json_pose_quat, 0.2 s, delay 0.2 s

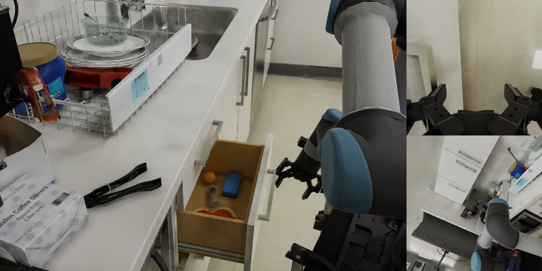R 375 -455 -299, 30 17 -94, -90 -26 -34, 85. Camera 111 563 556, 42 -73 -54, -87 -50 0
{"arm": {"position": [0.375, -0.455, -0.299], "rotation": [0.164, -0.789, 0.588, -0.071], "gripper": 0.085}}

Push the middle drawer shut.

{"arm": {"position": [0.404, -0.447, -0.297], "rotation": [0.165, -0.789, 0.587, -0.073]}}
